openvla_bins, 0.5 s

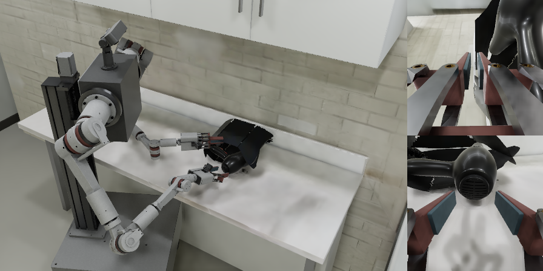R 85 170 1951, 66 -7 74, 70 41 -59, 57. L 79 21 2006, 100 -5 5, 1 81 59, 9. Camera 1290, 0 -83 -56

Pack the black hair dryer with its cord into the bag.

139 130 135 126 125 124 191 128 128 128 128 128 128 6
